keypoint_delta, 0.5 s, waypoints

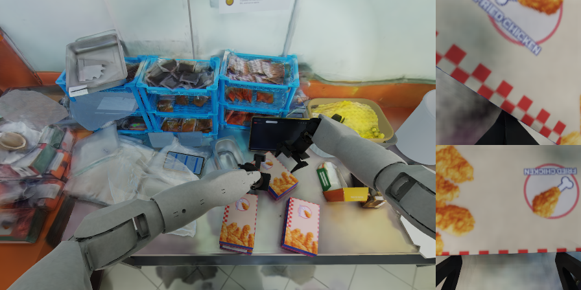R 284 797 468, -43 86 -27, -54 -1 84, 90. L 178 824 389, 38 88 28, 90 -29 -32, 0. Base. Head 0 55. Camera 849, 0 82 58, 100 0 0

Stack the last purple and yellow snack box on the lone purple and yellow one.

R506440497495496494492495503 L501442499503498499503498500 B500500500 E500500
